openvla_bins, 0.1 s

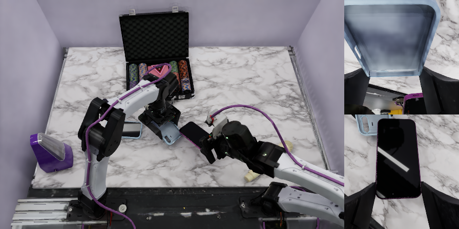R 133 103 904, -53 -20 83, 75 -56 34, 72. L -20 59 1004, 5 54 84, 71 -61 36, 75. Camera 954, 0 -50 -87

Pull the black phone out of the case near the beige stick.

136 125 135 130 128 133 166 129 129 131 129 129 129 191
